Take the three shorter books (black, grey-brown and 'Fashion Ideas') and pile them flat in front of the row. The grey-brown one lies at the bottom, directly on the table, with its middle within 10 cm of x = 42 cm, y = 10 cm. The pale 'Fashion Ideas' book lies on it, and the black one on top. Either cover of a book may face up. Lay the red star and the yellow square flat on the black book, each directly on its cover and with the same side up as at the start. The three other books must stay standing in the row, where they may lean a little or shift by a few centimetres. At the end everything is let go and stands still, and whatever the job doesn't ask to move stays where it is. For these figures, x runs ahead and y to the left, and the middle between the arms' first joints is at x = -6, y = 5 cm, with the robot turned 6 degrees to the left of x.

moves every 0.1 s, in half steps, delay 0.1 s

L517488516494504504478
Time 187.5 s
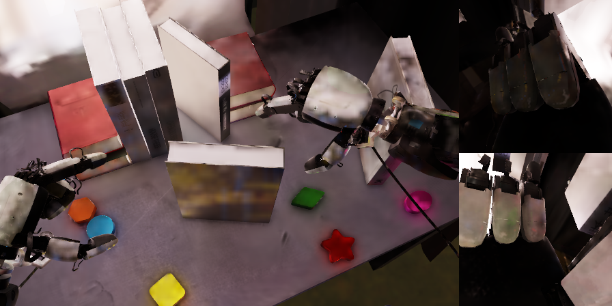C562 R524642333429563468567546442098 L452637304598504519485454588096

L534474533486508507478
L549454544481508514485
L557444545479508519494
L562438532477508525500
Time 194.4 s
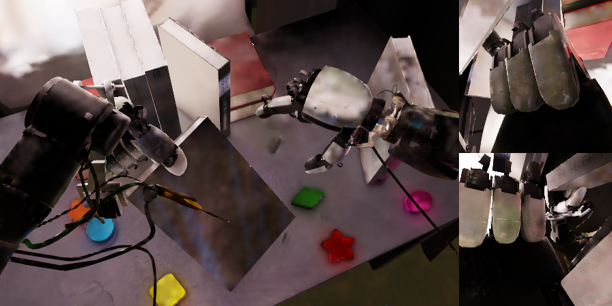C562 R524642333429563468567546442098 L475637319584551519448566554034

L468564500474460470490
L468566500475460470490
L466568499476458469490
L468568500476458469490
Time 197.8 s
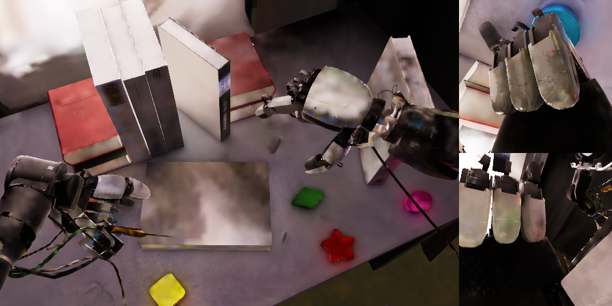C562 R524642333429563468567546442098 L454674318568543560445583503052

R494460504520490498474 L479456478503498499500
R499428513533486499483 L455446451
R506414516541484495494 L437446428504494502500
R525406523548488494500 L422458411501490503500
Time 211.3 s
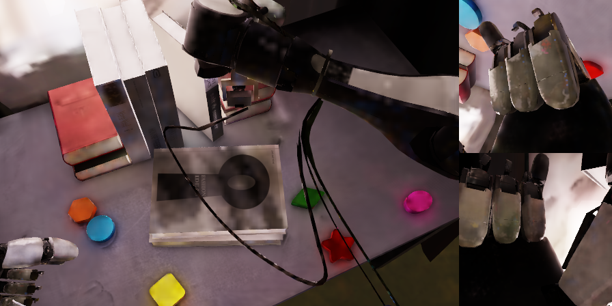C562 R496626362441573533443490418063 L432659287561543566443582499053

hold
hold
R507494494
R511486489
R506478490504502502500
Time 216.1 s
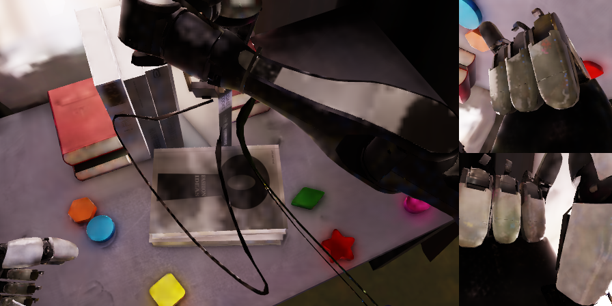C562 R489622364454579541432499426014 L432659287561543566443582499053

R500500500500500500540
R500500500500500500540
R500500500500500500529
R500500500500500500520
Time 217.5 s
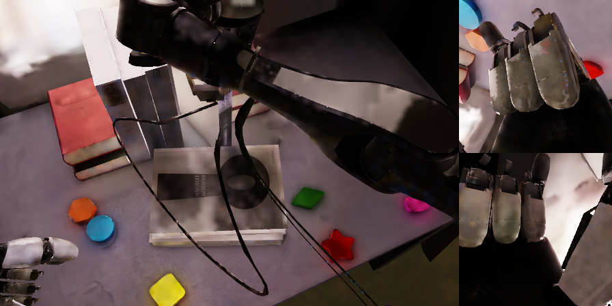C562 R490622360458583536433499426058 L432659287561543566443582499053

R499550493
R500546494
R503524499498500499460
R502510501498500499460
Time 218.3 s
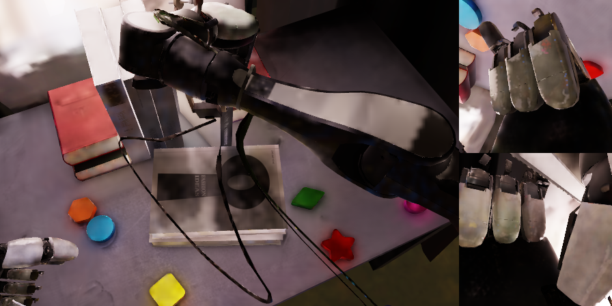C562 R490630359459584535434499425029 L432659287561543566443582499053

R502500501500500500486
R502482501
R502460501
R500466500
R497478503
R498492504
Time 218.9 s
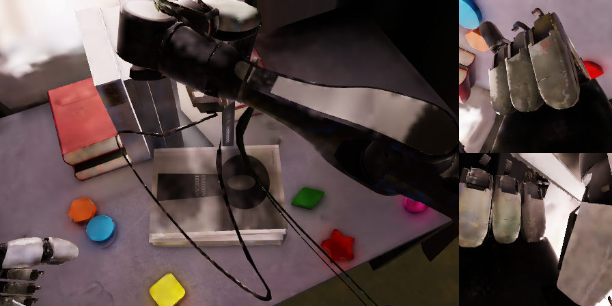C562 R490626359459584534434498425029 L432659287561543566443582499053

R499496502
R499496502
R497496501
R497496501
R497496501
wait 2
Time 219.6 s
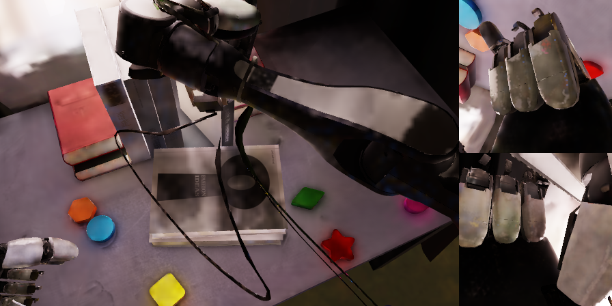C562 R490626359459584535434499425029 L432659287561543566443582499053

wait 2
R515480515496506509490
R528462531492514518490
R558440543485520531490
R583432550479524539490
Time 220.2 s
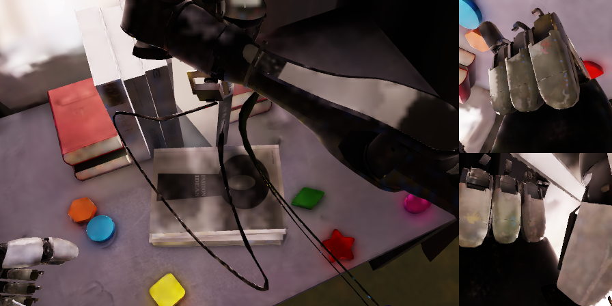C562 R493620362451581533431487429029 L432659287561543566443582499053

R603448534473522543490
R612466518470520546490
R617504490468514545490
R622528473468510545490
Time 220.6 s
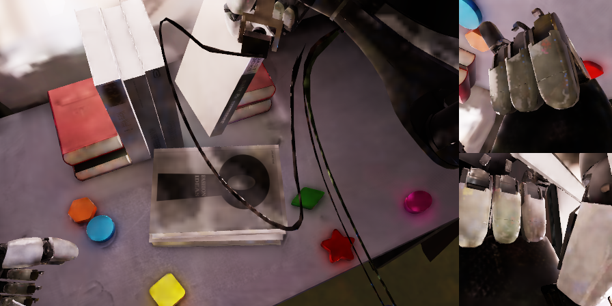C562 R510611365432569526432454443029 L432659287561543566443582499053

R623552449469510543490
R622564436471512540490
R602576417473512539490
R580580407474514541490
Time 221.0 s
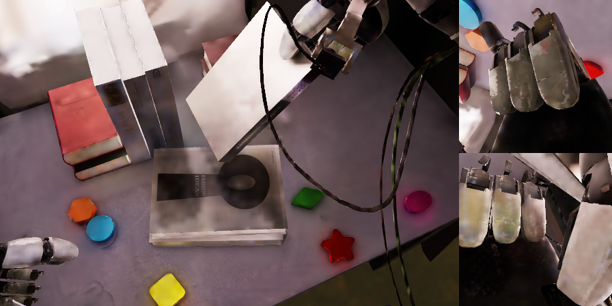C562 R526619356418553520444430456029 L432659287561543566443582499053

R535586400479514545490
R505590400483518547490
R483584404487518542490
R477576410489518537490
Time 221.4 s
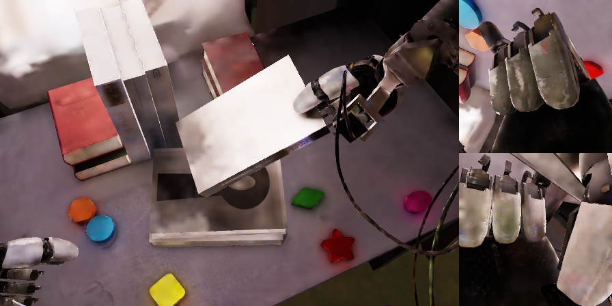C562 R529635339407528526465411472029 L432659287561543566443582499053

R475566418491516531490
R472560421492512529490
R479560437493508523490
R486562451493506517490
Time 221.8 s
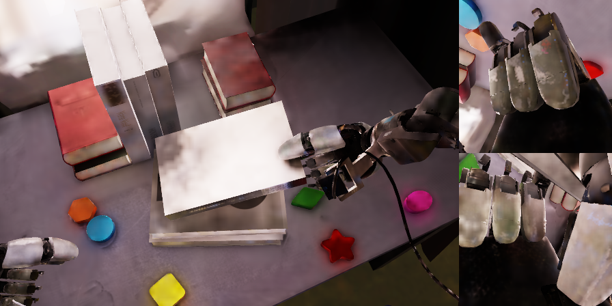C562 R522649323407508535485403480029 L432659287561543566443582499053

R494554472495504511490
R497544481498502506490
R498526490
R497514492
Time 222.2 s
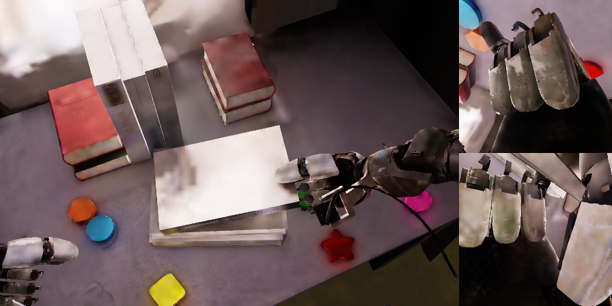C562 R522656320407504538488402482029 L432659287561543566443582499053

R500504496501500492514
R502502494506500481511
R502500490509498473516
R499498487510498472512
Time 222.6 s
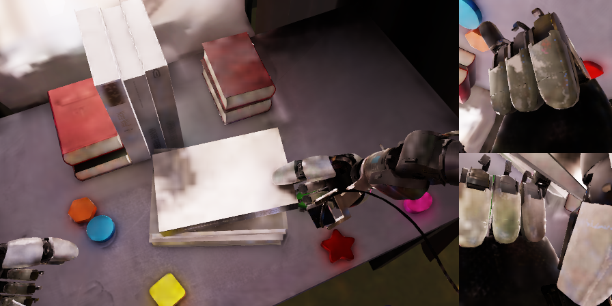C562 R522658320409513538478405479033 L432659287561543566443582499053

R495498487508498471518
R494500484508498471515
R491504485508500471512
R489506485508498471509
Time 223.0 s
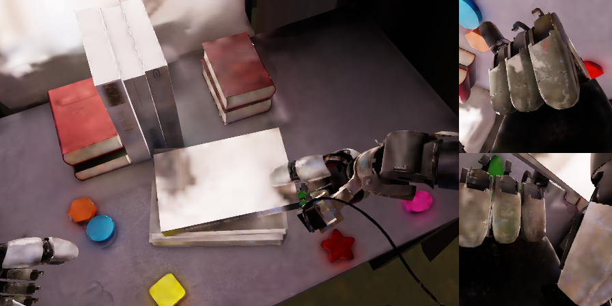C562 R522657320412526540461412473044 L432659287561543566443582499053

R503506488503498482507
R518504492500498494505
R528508496498498499505
R532514500
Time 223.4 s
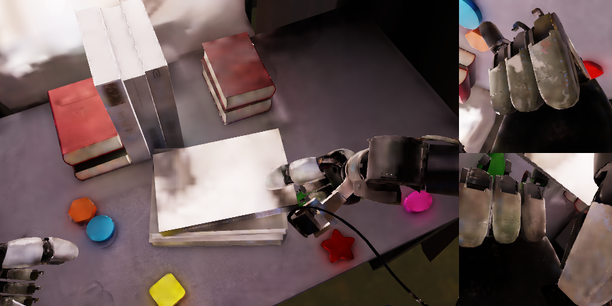C562 R523657319414532540454417469047 L432659287561543566443582499053

R538520503
R542524502
R533518503
R521510502
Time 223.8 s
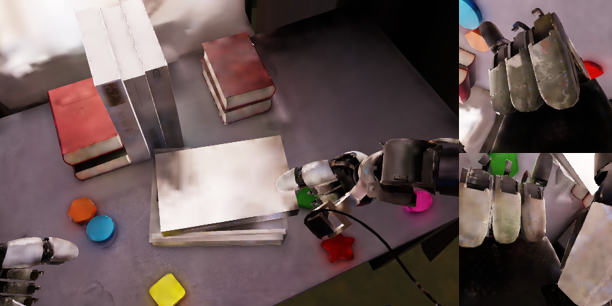C562 R528660319414532540454417469048 L432659287561543566443582499053

R509504499
R505504498
R505504498
R505504498
R503504497
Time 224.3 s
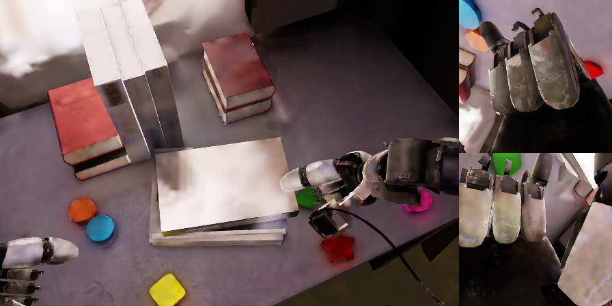C562 R529661319414532540454417469048 L432659287561543566443582499053

hold
hold
hold
hold
R514490530504508500500 L512508496502508510522
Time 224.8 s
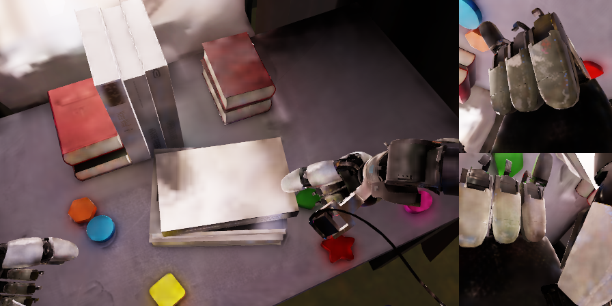C562 R529661319414533540454417470048 L432659287561543566443582499053

R527478561508516501500 L526516495505514519522
R544464596514524504500 L546520493507526529517
R555458614517528505500 L558524490509534536511
R561454619517530505500 L564524487512536540508
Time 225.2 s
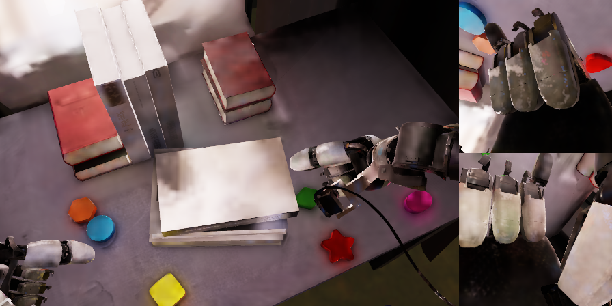C562 R536656333420529553451418470048 L439662286561551561430570511069

R561454619517530505500 L567526484514538540506
R561452619517530507500 L568526483512540540505
R562454617517528507500 L566528482512540540505
R564454613517528507500 L565526484514538540500
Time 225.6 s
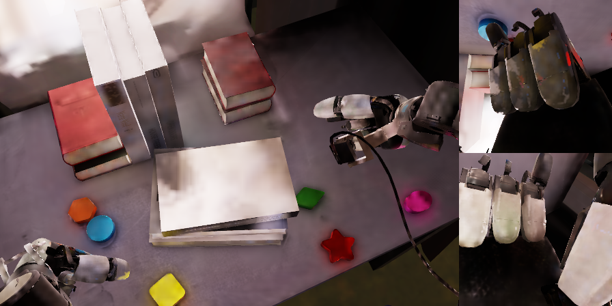C562 R546649353429521568449419471048 L449666285559560554419550531071

R562456610517528507500 L569528481514540538500
R546464586513522505500 L569528481515540537500
R533472566511516505500 L569528481515540537500
R514484534506508502500 L565528479517538533500
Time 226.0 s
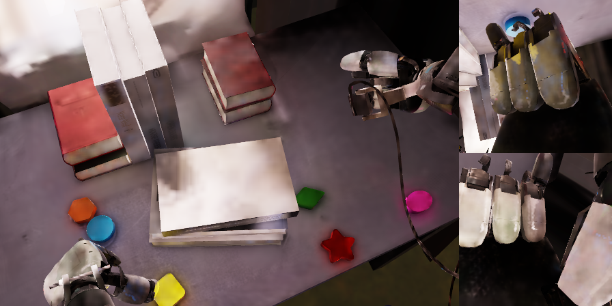C562 R558641372442511581446420472048 L460671281552571547421520558071

R502494512 L568526478518536529500
R497498503 L558522481515528521500
L550518484512520514500
L532510491504512506500
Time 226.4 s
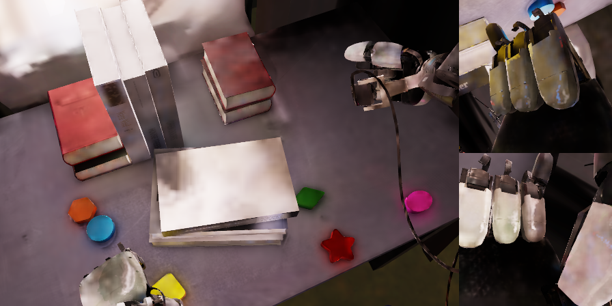C562 R558640374443510582446420472048 L468674279548575546430501572071

L517506496
L507502499
hold
hold
